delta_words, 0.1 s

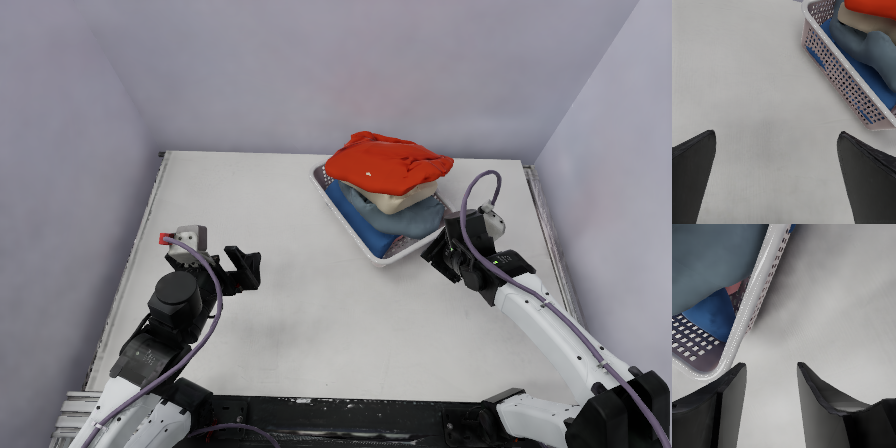R 223 771 404, 0 75 66, 78 40 -47, 37. L -192 683 355, 18 24 95, 94 -32 -9, 88. Camera 926, 1 84 54, 100 -1 0

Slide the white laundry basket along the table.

R left 46 down 8 away 10 tipnear 10 cw 17 tipleft 7 open 1
